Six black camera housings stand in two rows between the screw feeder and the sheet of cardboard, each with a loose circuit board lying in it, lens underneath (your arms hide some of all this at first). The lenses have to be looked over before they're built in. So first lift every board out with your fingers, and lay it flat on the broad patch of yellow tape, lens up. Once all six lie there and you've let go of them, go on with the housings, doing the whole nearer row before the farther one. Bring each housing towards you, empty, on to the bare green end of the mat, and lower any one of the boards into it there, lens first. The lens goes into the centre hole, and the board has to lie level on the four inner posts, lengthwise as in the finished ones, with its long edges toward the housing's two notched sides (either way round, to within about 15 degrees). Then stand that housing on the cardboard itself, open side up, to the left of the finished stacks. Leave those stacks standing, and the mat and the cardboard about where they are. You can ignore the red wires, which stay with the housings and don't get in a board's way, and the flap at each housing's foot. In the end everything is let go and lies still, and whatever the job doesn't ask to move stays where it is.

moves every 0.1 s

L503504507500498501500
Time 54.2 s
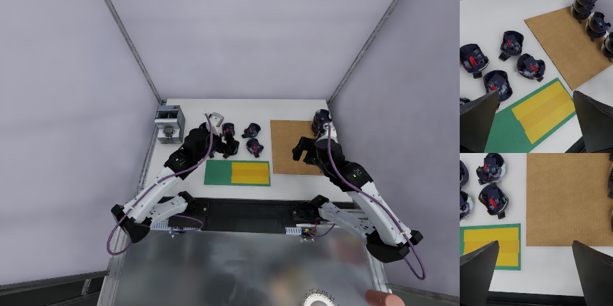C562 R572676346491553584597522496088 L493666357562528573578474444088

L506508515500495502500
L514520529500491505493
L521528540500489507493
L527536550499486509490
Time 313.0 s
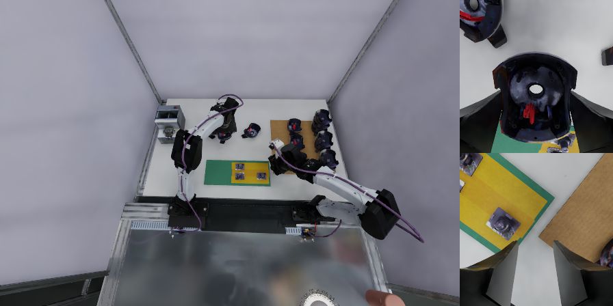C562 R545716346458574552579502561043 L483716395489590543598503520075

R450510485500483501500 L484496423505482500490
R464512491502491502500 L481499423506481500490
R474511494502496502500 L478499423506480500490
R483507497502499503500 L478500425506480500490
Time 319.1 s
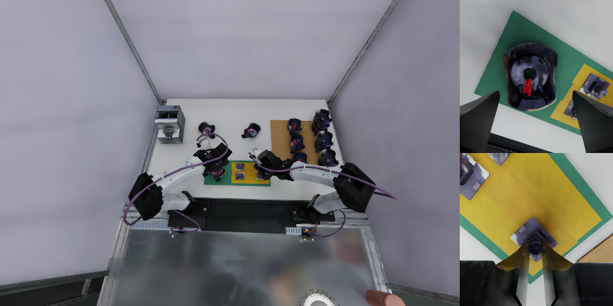C562 R532732342462584538571500570015 L473718349489583555586481547087

R505470494497500498490 L542459510508511465500
R503455493497500500490 L549460512510514458500
R499448497491505508490 L553462513512516455500
R496449500485511515490 L554466511513518455500
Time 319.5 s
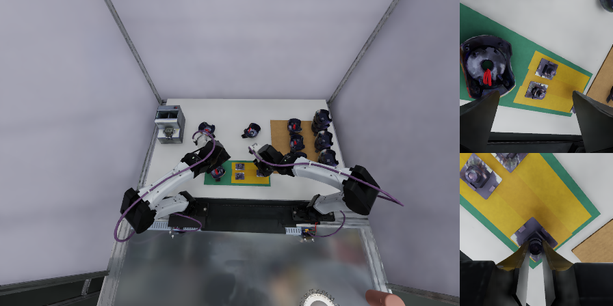C562 R530720343460584536572504570015 L482708351520576562576448538087

R497462503476517520490 L554465511514519456494
R499474502470521522490 L555459512515519455494
R496480501466522525490 L553455512516517456494
R492482500465522526490 L550452511517516456500
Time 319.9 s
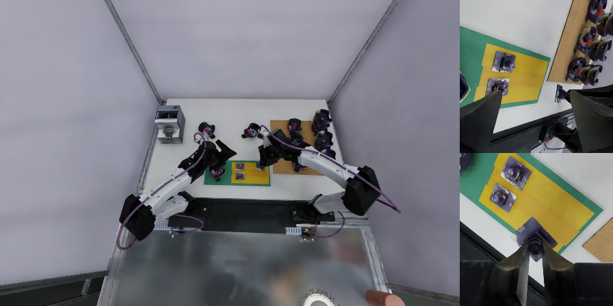C562 R531710348449582528581534549015 L493705354550558564557422526081

R489481501465522527490 L545452509517515459500
R487478502465522529490 L540452509516514461500
R487474505466522530490 L536453508515513464500
R487473507466523530490 L533453506515512466500
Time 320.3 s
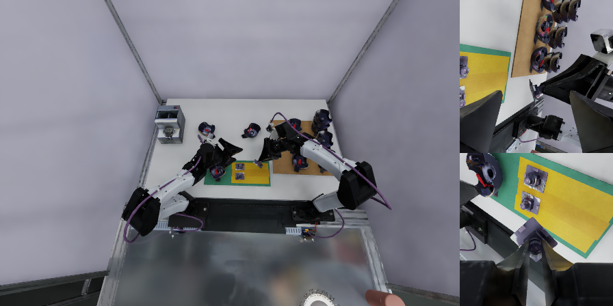C562 R530707351436575517577562513015 L502700357568535564533407516081

R486470510467523531490 L528455504515511469500
R484467513469523531490 L525457502515510471500
R485467514470523532490 L520461499513509475500
R487468514470523532490 L517465497512509478500
